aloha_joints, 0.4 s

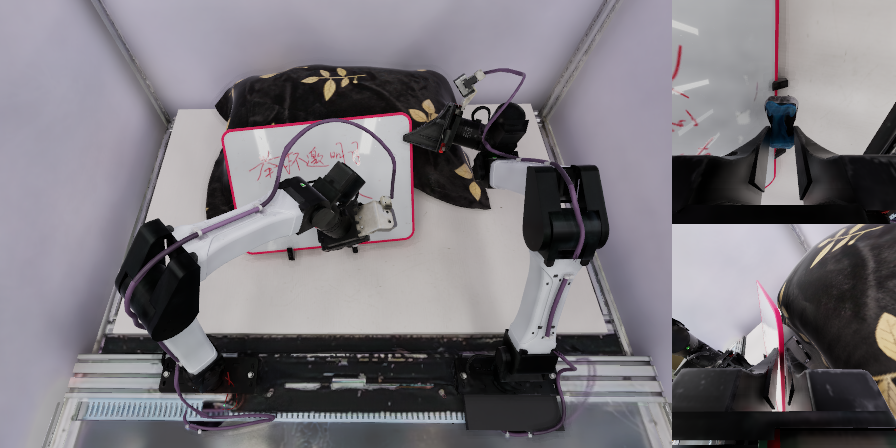R joints 1 121 74 58 -70 50, 472 -123 214, 32 95 7, 75 -20 -63, 9. L joints -45 99 74 -41 7 36, 270 33 107, 20 -37 -91, -98 -15 -15, 27. Camera -111 13 855, 49 3 -87, 1 -100 -3
[-0.791, 1.731, 1.300, -0.718, 0.115, 0.635, 0.32, 0.020, 2.119, 1.295, 1.018, -1.215, 0.866, 0.11]

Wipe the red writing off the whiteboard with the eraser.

[-0.632, 1.397, 1.014, -0.391, -0.056, 0.281, 0.24, 0.020, 2.119, 1.295, 1.018, -1.215, 0.863, 0.02]
